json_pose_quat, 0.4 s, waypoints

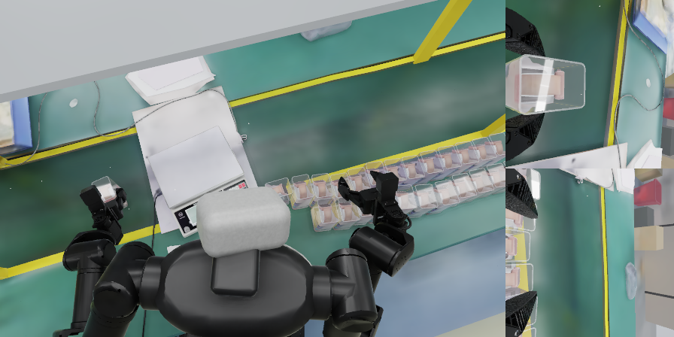R 379 -344 246, 81 20 -56, 25 -97 2, 92. L 313 504 82, 66 39 -64, 51 -86 0, 67. Camera -33 -26 1284, 37 1 -93, 5 -100 1
{"right": {"position": [0.379, -0.344, 0.246], "rotation": [0.050, -0.875, -0.116, -0.467], "gripper": 0.092}, "left": {"position": [0.313, 0.504, 0.082], "rotation": [0.113, -0.875, -0.239, -0.407], "gripper": 0.067}}

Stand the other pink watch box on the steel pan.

{"left": {"position": [0.316, 0.496, 0.209], "rotation": [0.050, -0.901, -0.095, -0.420], "gripper": 0.055}}
